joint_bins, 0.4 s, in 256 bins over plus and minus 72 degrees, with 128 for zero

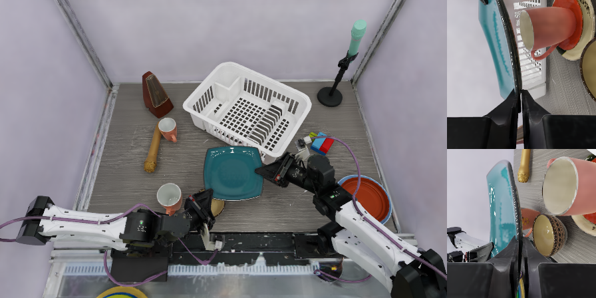R joints 28 44 19 8 -24 68, 200 -85 186, 58 76 -28, 4 -37 -93, 5. L joints -92 39 21 -8 -38 73, 123 70 188, 59 -73 -35, -23 26 -94, 5. Camera -168 14 966, 50 2 -87, 0 -100 -2

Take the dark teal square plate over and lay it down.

128 128 128 128 129 128 0 128 128 128 128 128 128 86
